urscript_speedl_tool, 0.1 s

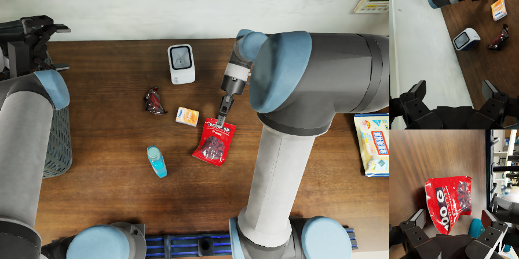R 106 844 364, -29 54 -79, -18 -84 -51, 85. L -301 557 435, 56 60 58, -25 78 -57, 85. Camera 894, 2 93 37, 100 -2 0

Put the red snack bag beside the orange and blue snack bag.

speedl(in_tool([0.004, 0.023, 0.036, 0.01, 0.02, 0.01]), a=5) # right
rq_move(12) # right
speedl(in_tool([0.000, 0.000, 0.000, 0.00, 0.00, 0.00]), a=5) # left
rq_move(0) # left
